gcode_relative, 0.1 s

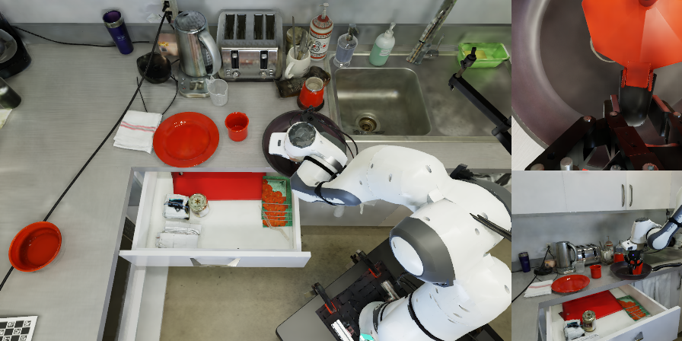R 586 -106 265, 24 -25 -94, -97 -2 -24, 33. Camera 205 344 1286, 37 -27 -89, -59 -81 0

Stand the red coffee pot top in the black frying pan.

G91 G1 X0.4 Y0.1 Z0.5 A0.0 B-0.2 C0.0 S49.2
